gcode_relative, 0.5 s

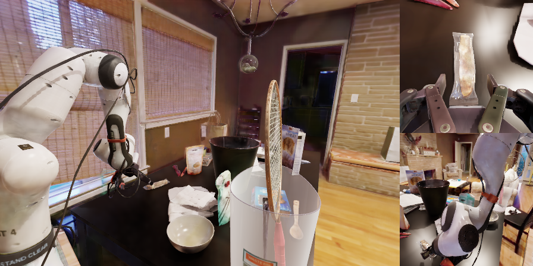R 524 299 46, 70 -8 -71, -11 -99 0, 64. Camera -6 -596 531, 71 68 -20, 70 -72 2

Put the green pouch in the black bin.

G91 G1 X1.6 Y0.8 Z-25.2 A0.1 B-0.1 C0.0 S59.3
